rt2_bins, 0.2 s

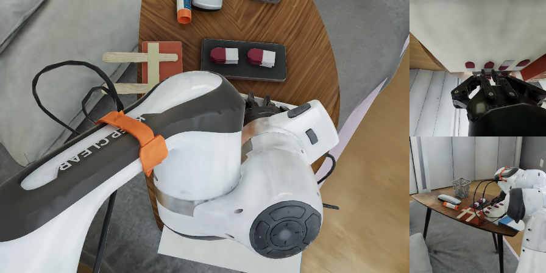R 545 -565 12, 67 -1 -75, 10 99 8, 25. Camera 299 -480 629, 27 0 -96, 10 -99 3

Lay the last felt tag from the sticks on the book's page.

0 128 128 128 129 129 129 255
